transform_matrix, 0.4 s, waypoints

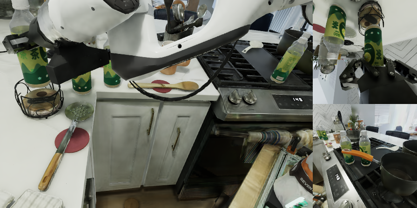R 733 461 212, 82 13 -55, -13 99 3, 62. Camera 210 625 461, 44 -64 -63, -74 -66 15
matrix: -0.551 -0.134 0.823 0.733 -0.050 0.991 0.127 0.461 -0.833 0.029 -0.553 0.212; gripper: 0.062

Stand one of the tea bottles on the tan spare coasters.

matrix: -0.529 -0.134 0.838 0.748 -0.069 0.991 0.116 0.459 -0.846 0.004 -0.534 0.155; gripper: 0.023
